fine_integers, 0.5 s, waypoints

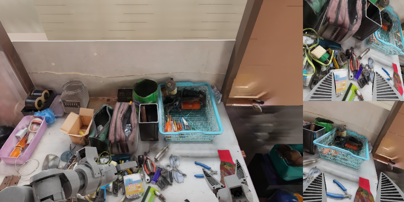R 352 -273 192, 92 -3 -40, 10 -95 30, 119. L 366 96 163, 53 -44 -73, 9 -82 56, 88. Camera -16 -8 883, 73 -1 -68, -1 -100 0
35156,-27317,19222,24429,3739,15877,11860,36619,9559,16312,24786,3299,6748,8790

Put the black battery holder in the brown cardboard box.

35156,-27317,19222,24429,3739,15877,11860,37432,7711,16234,25786,1163,6401,7948
